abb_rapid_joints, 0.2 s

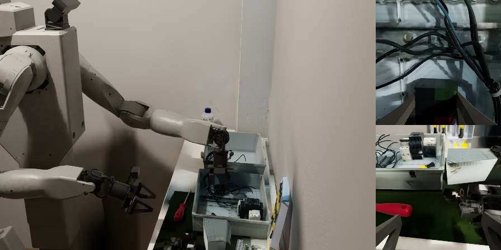R joints 30 -3 -2 124 -5 -25 1, 450 -240 132, 93 2 -36, 1 -100 -2, 90. L joints 42 13 -43 -57 -38 22 80, 692 36 47, -1 -25 -97, -100 4 0, 40. Torso joints -193. Base. Camera 652 -1542 897, -5 94 -34, 100 6 0
T_ROB_R: MoveAbsJ [30.4,-3.5,-2.2,124.3,-4.7,-25.0,0.8], vmax, fine, tool0;
T_ROB_R: g_MoveTo 89.5;
T_ROB_L: MoveAbsJ [42.3,12.6,-42.5,-57.4,-38.0,21.9,79.7], vmax, fine, tool0;
T_ROB_L: g_MoveTo 40.2;
Set_torso [-193.2];
Set_base [0.0,0.0,0.0];

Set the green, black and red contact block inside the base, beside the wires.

T_ROB_R: g_MoveTo 89.3;
T_ROB_L: MoveAbsJ [42.5,12.5,-42.5,-56.9,-37.8,21.7,79.9], vmax, fine, tool0;
T_ROB_L: g_MoveTo 33.7;
